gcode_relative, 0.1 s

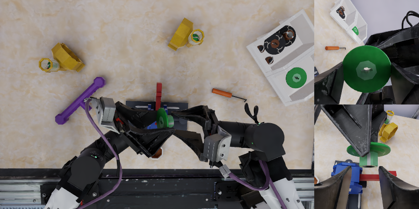R 289 -38 229, 7 99 -8, 98 -5 20, 46. L 297 -4 235, 59 -81 -3, -40 -32 86, 70. Camera 401 23 783, -11 -3 -99, 0 -100 3

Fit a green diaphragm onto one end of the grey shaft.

T1 G91 G1 X0.0 Y2.7 Z0.8
T2 G91 G1 X0.0 Y0.0 Z0.0 A0.0 B0.0 C0.0 S29.0
